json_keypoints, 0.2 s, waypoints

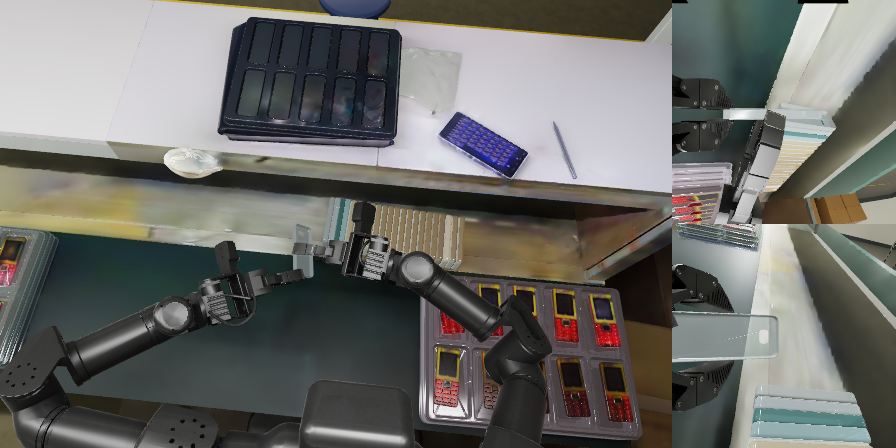R 483 135 97, 23 71 -67, 10 -70 -71, 60. L 414 143 109, 44 -60 -67, 11 -70 71, 11. Camera 59 33 1245, 41 2 -91, 10 -99 2
{"right": {"points": [455.6, 49.9, 176.8, 479.2, 162.9, 125.1, 487.5, 107.1, 68.6]}, "left": {"points": [362.1, 215.5, 189.3, 416.1, 132.2, 120.1, 412.6, 153.9, 98.2]}}

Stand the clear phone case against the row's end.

{"right": {"points": [455.8, 49.8, 176.7, 478.0, 171.7, 134.1, 488.8, 98.1, 59.4]}, "left": {"points": [362.2, 215.7, 189.1, 415.5, 136.1, 116.1, 413.3, 150.0, 102.0]}}
